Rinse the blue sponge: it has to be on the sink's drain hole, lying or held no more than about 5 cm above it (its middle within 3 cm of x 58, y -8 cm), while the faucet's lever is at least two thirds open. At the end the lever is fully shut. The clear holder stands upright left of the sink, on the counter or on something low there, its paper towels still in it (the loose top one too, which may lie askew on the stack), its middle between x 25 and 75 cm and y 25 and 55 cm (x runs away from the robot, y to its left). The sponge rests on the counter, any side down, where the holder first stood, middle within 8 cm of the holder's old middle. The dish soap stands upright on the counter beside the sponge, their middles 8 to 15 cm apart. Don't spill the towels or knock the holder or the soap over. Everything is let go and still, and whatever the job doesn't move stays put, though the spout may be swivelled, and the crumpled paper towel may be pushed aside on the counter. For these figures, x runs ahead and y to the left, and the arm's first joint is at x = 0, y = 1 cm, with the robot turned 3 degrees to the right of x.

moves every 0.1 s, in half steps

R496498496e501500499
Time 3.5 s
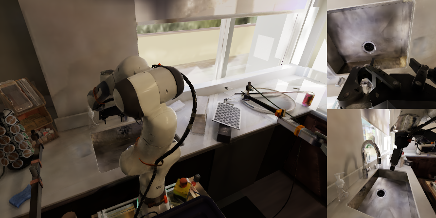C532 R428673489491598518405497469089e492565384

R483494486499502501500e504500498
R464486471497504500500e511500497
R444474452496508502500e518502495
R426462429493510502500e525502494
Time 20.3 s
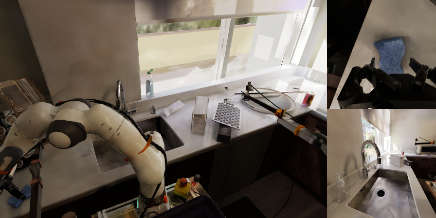C532 R324722403515598515418505556089e421602395

R507510504497496500460
R506508503497496500460
R507508504499496499460
R509508503499496499460
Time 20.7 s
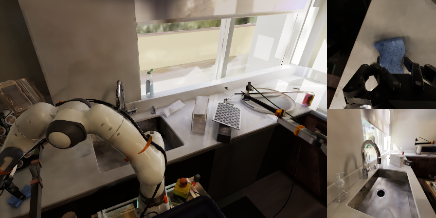C532 R324723404515598515417504556060e421602395

R506506503499496499460
R504504501499496499460
R504504501499498499460
R504502501499500499460
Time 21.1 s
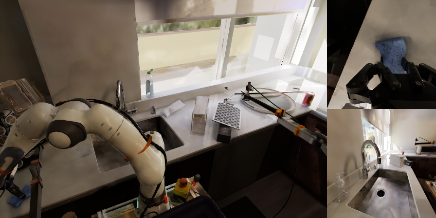C532 R325723404515598514416505555048e421602395

R503502500499500499460
hold
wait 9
R496460493
R490422487
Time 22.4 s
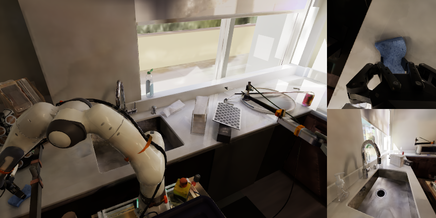C532 R325723404515598514416505554048e421602396

R488378483
R490346482500498500490
R502326483499496501490
R515320484499492501490
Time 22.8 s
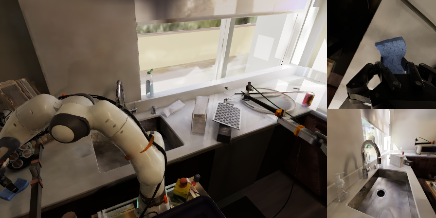C532 R323704401514598514415505553048e425596395

R527320484499490501490
R535322484497490500490
R539324482497490500490
R542328482497490500490
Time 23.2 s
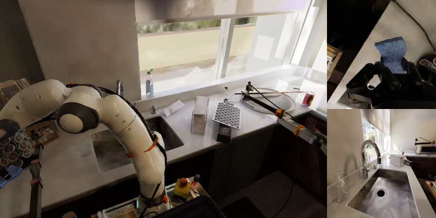C532 R326679399512598514412504548048e434586395

R542328482497490500490
R541328481497488500490
R536328479496488502490
R534328479496488502490
